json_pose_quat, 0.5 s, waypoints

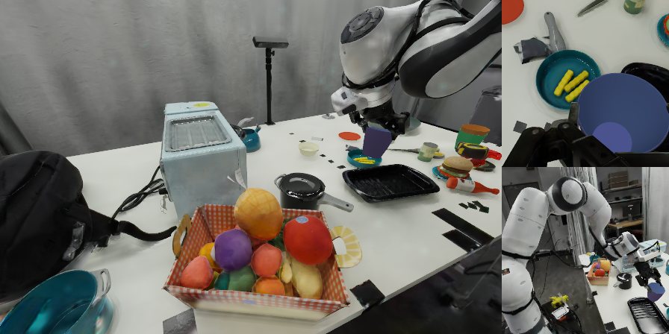R 599 -117 160, -4 -64 -76, -100 2 4, 77. Camera 398 525 403, 67 -52 -53, -63 -78 -3
{"arm": {"position": [0.599, -0.117, 0.160], "rotation": [0.259, 0.664, -0.664, 0.226], "gripper": 0.077}}

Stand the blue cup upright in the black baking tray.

{"arm": {"position": [0.558, -0.122, 0.113], "rotation": [0.344, 0.623, -0.624, 0.323], "gripper": 0.037}}
